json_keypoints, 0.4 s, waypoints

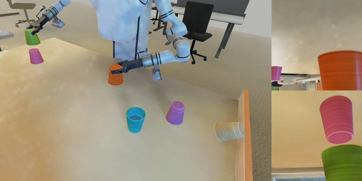R 302 -420 195, 89 0 -46, 1 100 1, 59. L 296 210 148, 47 -82 -33, 87 49 1, 59. Camera 852 616 513, -73 -37 -58, -50 86 8
{"right": {"points": [195.8, -419.2, 250.2, 302.0, -459.2, 194.6, 302.5, -379.9, 195.2]}, "left": {"points": [239.7, 308.9, 187.1, 330.4, 230.0, 148.2, 261.6, 190.8, 147.7]}}

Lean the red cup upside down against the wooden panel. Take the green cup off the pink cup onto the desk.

{"right": {"points": [195.2, -415.1, 249.3, 302.0, -447.1, 193.2, 300.8, -378.8, 193.6]}, "left": {"points": [234.5, 318.2, 196.0, 321.9, 238.8, 155.3, 262.8, 203.3, 156.1]}}
